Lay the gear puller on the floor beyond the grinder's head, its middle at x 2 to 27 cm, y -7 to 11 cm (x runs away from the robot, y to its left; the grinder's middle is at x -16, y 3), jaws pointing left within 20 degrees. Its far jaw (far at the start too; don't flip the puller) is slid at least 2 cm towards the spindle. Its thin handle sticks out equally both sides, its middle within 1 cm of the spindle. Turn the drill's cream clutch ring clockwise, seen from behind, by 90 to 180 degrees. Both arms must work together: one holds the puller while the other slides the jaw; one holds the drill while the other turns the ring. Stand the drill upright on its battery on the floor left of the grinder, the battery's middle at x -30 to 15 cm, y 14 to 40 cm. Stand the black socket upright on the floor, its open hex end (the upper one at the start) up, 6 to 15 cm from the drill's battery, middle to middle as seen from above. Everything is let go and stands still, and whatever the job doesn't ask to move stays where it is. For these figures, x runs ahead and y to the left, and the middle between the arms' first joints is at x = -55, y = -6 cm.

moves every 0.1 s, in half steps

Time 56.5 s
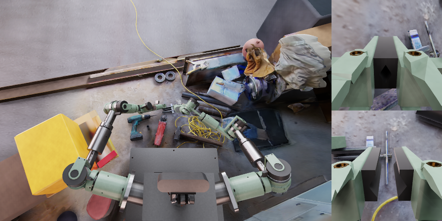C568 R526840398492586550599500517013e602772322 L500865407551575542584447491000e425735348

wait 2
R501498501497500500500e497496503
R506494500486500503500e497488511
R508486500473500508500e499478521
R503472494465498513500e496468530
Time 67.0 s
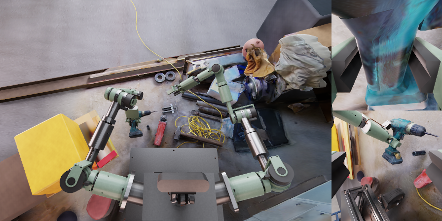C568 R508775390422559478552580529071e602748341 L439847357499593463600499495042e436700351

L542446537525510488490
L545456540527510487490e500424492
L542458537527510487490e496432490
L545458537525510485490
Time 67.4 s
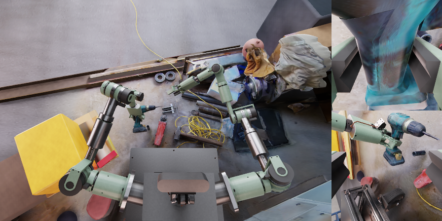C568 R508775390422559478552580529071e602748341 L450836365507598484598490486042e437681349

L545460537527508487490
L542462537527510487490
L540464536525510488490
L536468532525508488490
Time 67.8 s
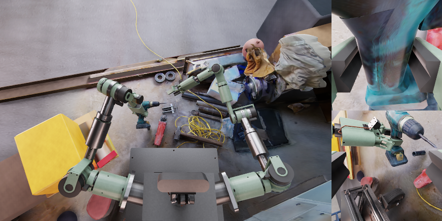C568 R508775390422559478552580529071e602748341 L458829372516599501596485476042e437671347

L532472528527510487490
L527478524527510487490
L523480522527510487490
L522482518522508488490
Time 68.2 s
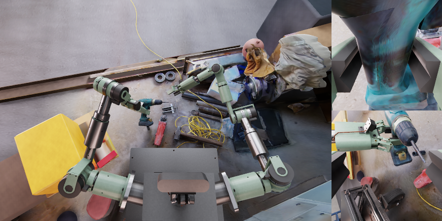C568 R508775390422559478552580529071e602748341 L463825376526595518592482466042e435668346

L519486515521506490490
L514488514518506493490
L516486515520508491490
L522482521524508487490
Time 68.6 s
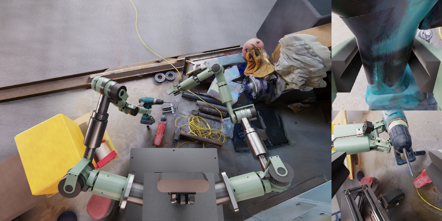C568 R508775390422559478552580529071e602748341 L467822380534589531589481458042e433669347

L516486515518506490490
L510492510511504494490
L509494508510502496490
L509492508510502496490
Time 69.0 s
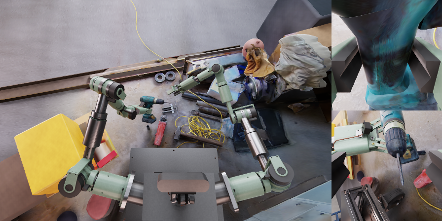C568 R508775390422559478552580529071e602748341 L469820382538585537587481454042e430671349

L507492507508504497490e482508507
L507494507507502496490e480510506
L506496506504500496490
L513490513514506494490
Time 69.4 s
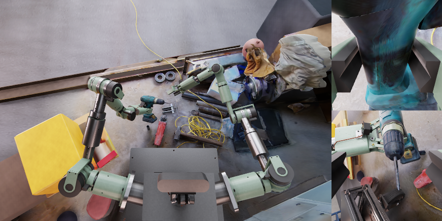C568 R508775390422559478552580529071e602748341 L470819383542581541585481450042e427673350

L520482519525508488490
L513488513514504491490
L503498503
hold
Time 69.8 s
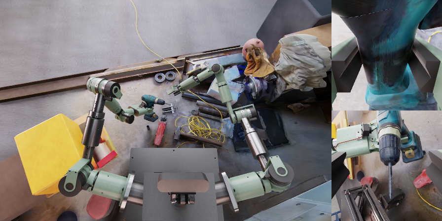C568 R508775390422559478552580529071e602748341 L472818384547575546583482447042e424677351

L503496503
L501496501
hold
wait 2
R470524493e480504495
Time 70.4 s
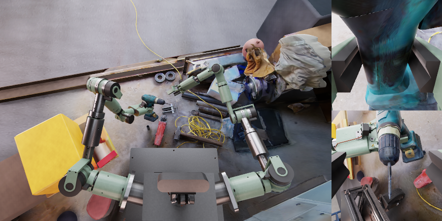C568 R507776390422558478552580529071e601748340 L472818385547575547583482447042e424677351

R413570477499500499500e446512481
R402578469e439510480
R450538482e469502489
R490508496
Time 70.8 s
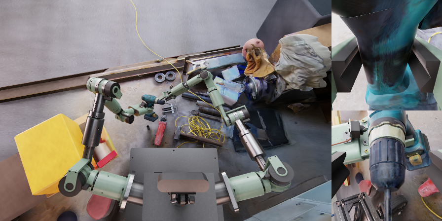C568 R494787385423559477553580527071e594750337 L472818385547575547583482447042e424677351

hold
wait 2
R494504497
R487508496
R487510496
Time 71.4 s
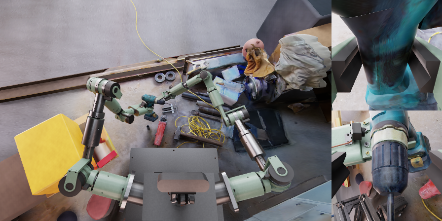C568 R492787385422558477552581528071e593750337 L472818385547575547583482447042e424677351

R487510496
R489510497
R491508497
R494504497
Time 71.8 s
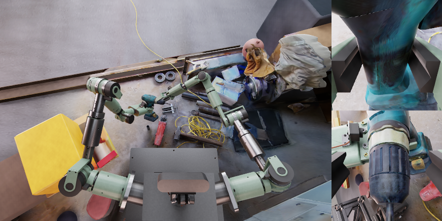C568 R490789384422558477552581528071e591751336 L472818385547575547583482447042e424677351

R494504497e486496497
R491506497e484494496
R491506497
R494506497
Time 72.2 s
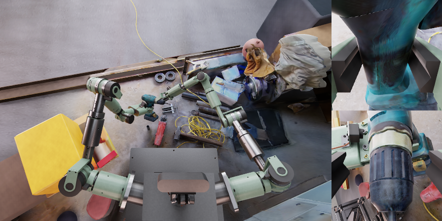C568 R488790384422558477552581528071e590751336 L472818385547575547583482447042e424677351

R494504497
R496504499
R496504499
R496502499
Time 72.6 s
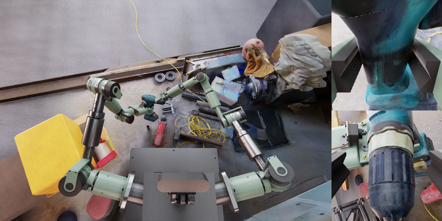C568 R488791384422558477552581528071e589751335 L472818385547575547583482447042e424677351

R496502499
R496504499
R496504499
R496504499e489494500
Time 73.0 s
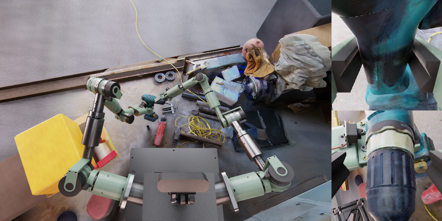C568 R487791383422558477552581528071e589751335 L472818385547575547583482447042e424677351

R497502500e487494499
R497502497
R496504499
R496504499
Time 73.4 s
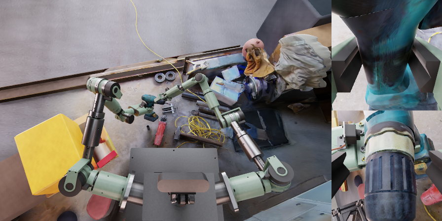C568 R486792383422559477552580528071e587751334 L472818385547575547583482447042e424677351

R496502499
hold
hold
hold
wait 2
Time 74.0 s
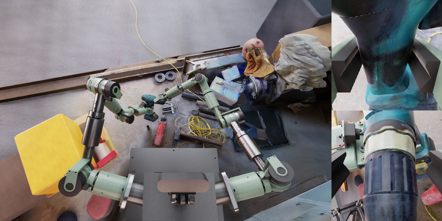C568 R486793383422559477552580528071e587751334 L472818385547575547583482447042e424677351

R501502499499498499460
R501504499499498499460
R500502500500500500460
R500500500500500500460
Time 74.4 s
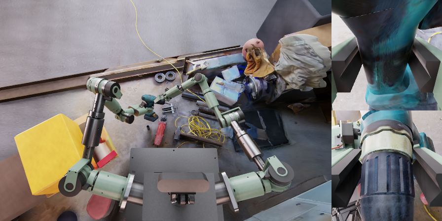C568 R486793383423559477553580528047e586750335 L472818385547575547583482447042e424677351

R499500499500500500460
R501502499500500500460
hold
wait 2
R500500500513494493490
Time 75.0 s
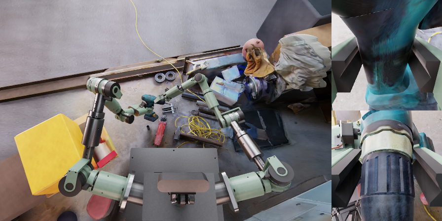C568 R486793383423559477553580528047e587750335 L472818385547575547583482446042e424677351

R501502501527488487490
R501504501528486485490
R501504501528486485490
R503502503531486485490
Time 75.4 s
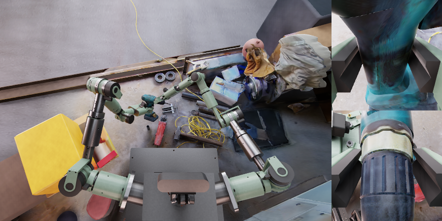C568 R486794384431570483556567548047e585749335 L472818384547575547583482447042e424677351

R503500503529486484490
R503502503529488484490
R501502501529488487490
R501502501528488485490
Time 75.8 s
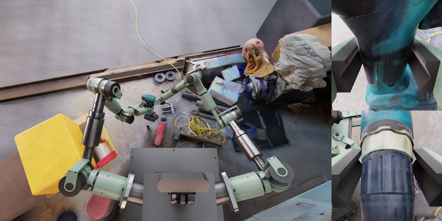C568 R487794384442581495556544570047e584750334 L472817385547575547582482446042e424677351

R503502503529486484490e484502490
R503500503529486484490e483504489
R501502501528488485490
R500502503528488485490
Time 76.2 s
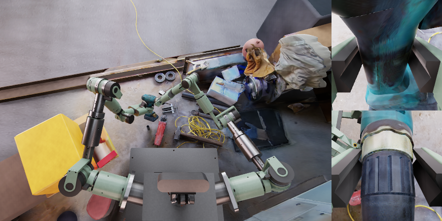C568 R487794385452587508551521583047e582751332 L472817385547575547583482447042e424677351

R501500504528488485490
R503500503528488485490
R503500503529488484490
R501500504529488484490
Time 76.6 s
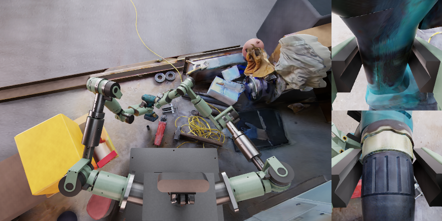C568 R488794385461589523543496590047e581753331 L472817385547575547582482446042e424677351

R501500504528488485490e488516483
R501500504528488485490e488520480
R501500501528488485490
R501500501529488487490
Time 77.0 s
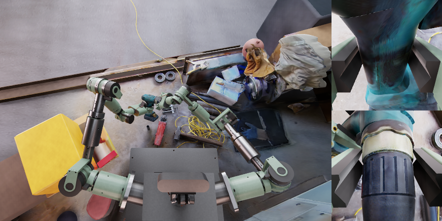C568 R488794386468586539532471590047e580755328 L472817385547575547582482446042e424677351

R501498504529488487490
R501498504528488485490
R501498504528488485490e497522480
R501498504529488487490e497526477
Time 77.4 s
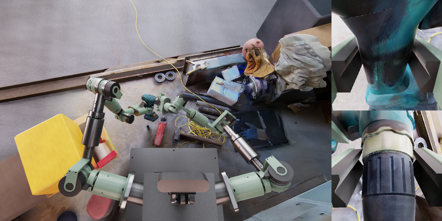C568 R488794387472579554518449584047e580759326 L472817385547575547583482447042e424677351

R499498501529488487490
R500498503529486484490
R500498503528488485490
R500498503529488487490e507528479
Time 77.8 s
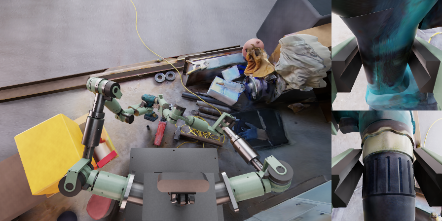C568 R488793387474569568502430571047e582762324 L472817385547575547583482447042e424677351

R500496503529486487490e509532476
R501498501528488485490
R501500501528488485490
R500498500515492493490
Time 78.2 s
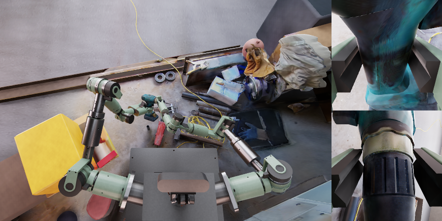C568 R488793388474557578488418556047e584766321 L472817385547575547583482447042e424677351

Re503510491
Re498508490
hold
hold
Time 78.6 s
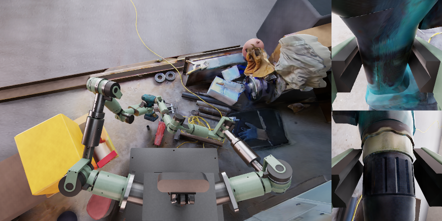C568 R488793388474556578488417555047e584768320 L472817385547575547583481447042e424677351

hold
R500500500501502501526
R500500500501500501526
R500500500500500500524
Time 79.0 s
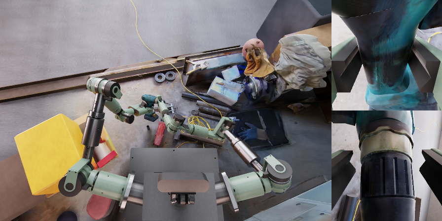C568 R488793388474555579489417555066e585768320 L473817385547575547582482446042e424677351

R500502500500500500510
hold
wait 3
R507484481
R513468463
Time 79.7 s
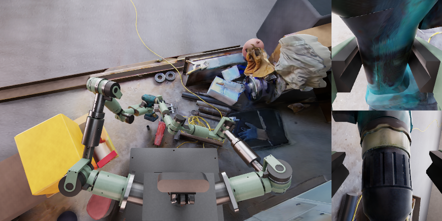C568 R489791386474555579489417555072e585768320 L472817385547575547583482447042e424677351

R517452447
R520440436e484506485
R521432435e478504482
R521432435
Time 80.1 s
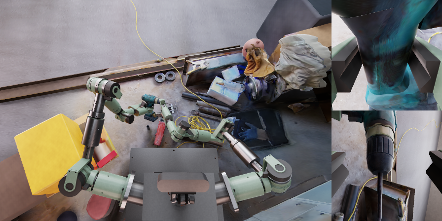C568 R494778372474556579489417555072e582768318 L472817385547575547583482447042e424677351

R529428444
R540424453
R556428471
R568432487
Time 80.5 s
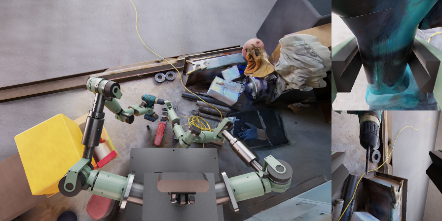C568 R504762364474555579489417555072e580765321 L472817385547575547583482447042e424677351

R573436496e509488517
R575436500e507486515
R576436501
R576440501
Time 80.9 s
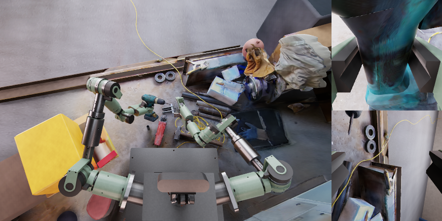C568 R518750364474556579489417555072e582761325 L472817385547575547583482447042e424677351

R541466501
R508490500
hold
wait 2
L504502510504498499490e504508501
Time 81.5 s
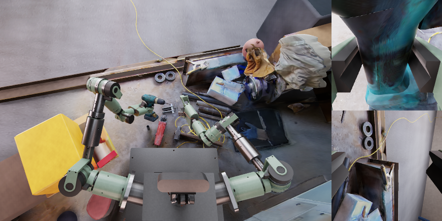C568 R524745364474555579490417554072e583758328 L473818385547575547583482447042e425678351

L513506535511492497490e514526505
L525510563518486495490e524548507
L528516583525480494490e535570506
L526522591531472497490e544592503
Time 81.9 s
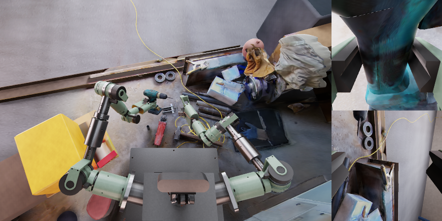C568 R524745364474555579490417554072e583758328 L477819398544566561587486453042e429686352

L514526586535466498490e548608499
L496532571534458499490e551620491
L472544543530452504490e551628479
L451552508526448508490e549630469
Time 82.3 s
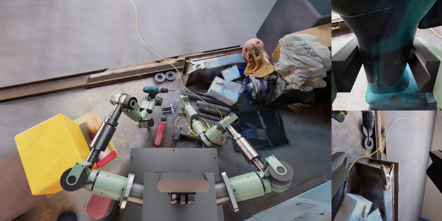C568 R524745364474555579490417554072e583758328 L475826415515544588599498484042e441714349

L429558470519444515490e545628460
L420562434510444518490e542620451
L418560407506446520490e537608447
L423554392499450521490e533594446
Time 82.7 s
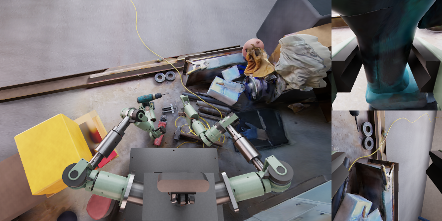C568 R524745364474555579490417554072e583758328 L458838400472536589596513525042e449738339

L437546392495458520490e525574451
L453532410495470514490e518552461
L474518444496484507490e511528477
L491506480499494504490e504510490
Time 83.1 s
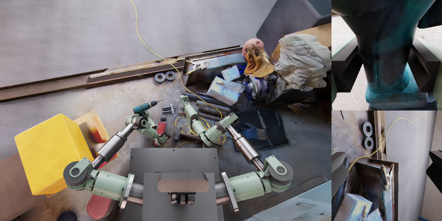C568 R524745364474555579490417554072e583758328 L450844384452536580588523542042e453748332

hold
hold
hold
hold
L500502500
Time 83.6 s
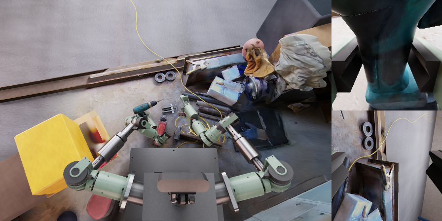C568 R524745364474555579490417554072e583758328 L450844384451535580587523543042e452749332

L500504500
L500504500e476518502
L500504500e468522502
L499506499
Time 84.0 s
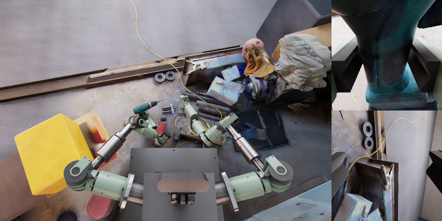C568 R524745364474555579490417554072e583758328 L450844384452535580588523542042e449751332

L497506500
L500506500
L500506500e477520498
L500506500e472524498
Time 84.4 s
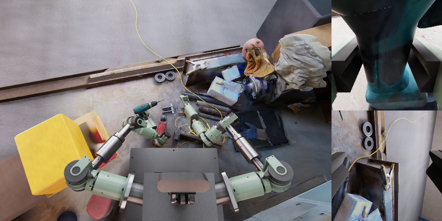C568 R524745364474555579490417554072e583758328 L450845385452535580588523542042e447754331

L499506499
L499506499
L500506500
L500506500
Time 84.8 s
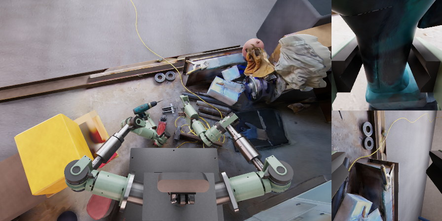C568 R524745364474555579490417554072e583758328 L450846384451535580587523543042e445756330

L500504500e486512497
L500504500e484514496
L497506500
L500506500
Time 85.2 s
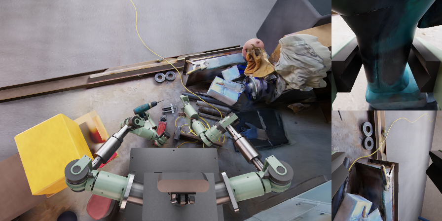C568 R524745364474555579490417554072e583758328 L450847385452535580587523543042e444758329

L501506499
L500506500
L500508500
L500500500
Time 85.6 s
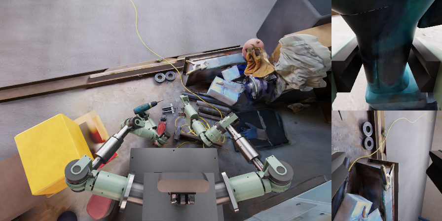C568 R524745364474555579490417554072e583758328 L450847385451534581587523543042e444758329

L500500500
L500504500
hold
hold
L501504499500500500527
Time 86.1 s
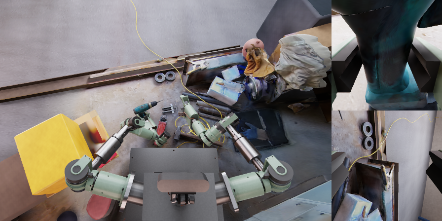C568 R524745364474555579490417554072e583758328 L450847385451534580587523543042e444758329

L500502500500500500527
L500502500500500500525
L501502499499500501510
hold
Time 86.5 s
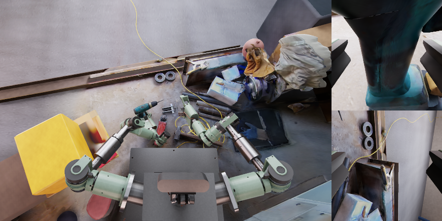C568 R524745364474555579490417554072e583758328 L449847386451534581587523544067e444758330

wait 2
L505494489496500499500
L512486479490498496500
L515480479489496495500
L514480480489496495500
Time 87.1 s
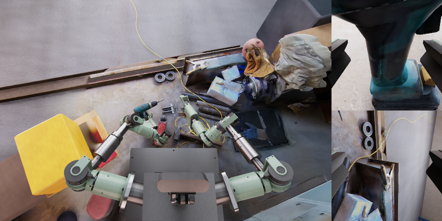C568 R524745364474555579490417554072e583758328 L452844382451540577587523543067e443754333

L514480480487496493500
L512480479487496493500
L511480480487496493500
L514480480486498492500e510446527
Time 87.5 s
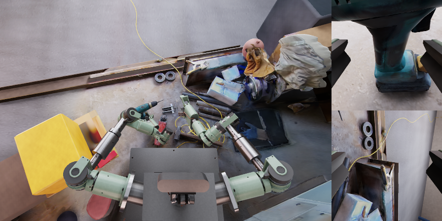C568 R524745364474555579490417554072e583758328 L454839377451550571587523544067e442747338

L514478480486498492500e517438525
L515474484487496493500
L515478481487496493500
L514480480487496493500e512448517
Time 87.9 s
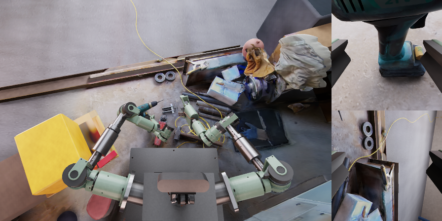C568 R524745364474555579490417554072e583758328 L457835372452560564587523544067e443737343

L508488489491498497500e516460510
L507492501
L500500500
hold
